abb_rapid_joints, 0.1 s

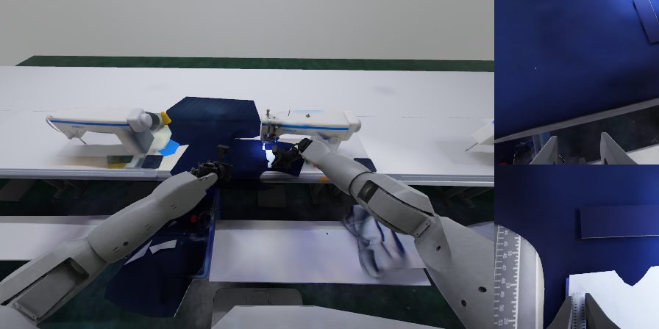R joints -53 -21 70 37 -20 3 59, 723 -84 22, 4 67 -74, 100 -7 0, 9. L joints 27 46 -51 -105 78 38 -39, 609 158 145, 64 -17 -75, -26 -97 0, 28. Torso joints -295. Base. Camera 158 60 780, 60 0 -80, 0 -100 0
T_ROB_R: MoveAbsJ [-52.8,-21.1,70.3,37.1,-19.6,3.0,59.2], vmax, fine, tool0;
T_ROB_R: g_MoveTo 9.1;
T_ROB_L: MoveAbsJ [27.2,46.5,-51.0,-104.9,77.5,38.0,-39.1], vmax, fine, tool0;
T_ROB_L: g_MoveTo 28.2;
Set_torso [-295.5];
Set_base [0.0,0.0,0.0];

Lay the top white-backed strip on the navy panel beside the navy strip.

T_ROB_R: g_MoveTo 5.5;
T_ROB_L: MoveAbsJ [27.2,46.5,-51.1,-104.9,77.6,38.0,-39.1], vmax, fine, tool0;
T_ROB_L: g_MoveTo 29.1;
